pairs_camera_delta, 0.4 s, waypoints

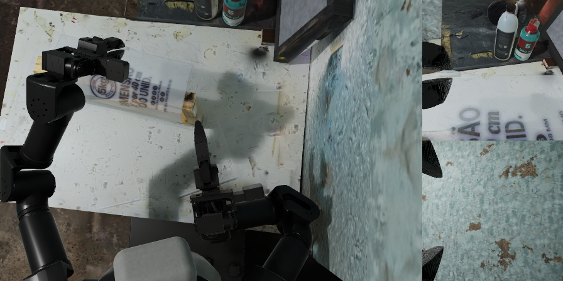R -32 -53 872, -15 -99 -4, -1 -4 100, 92. L -258 -265 1067, 33 -35 88, -20 89 42, 9. Camera 1448, 0 -12 -99

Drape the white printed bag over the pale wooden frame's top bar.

R: position x=+0 y=+0 z=+0 rotation rx=+0.2 ry=-0.3 rz=-0.1 grip=-1 | L: position x=+8 y=-7 z=+66 rotation rx=-5.8 ry=-2.4 rz=+0.7 grip=-9
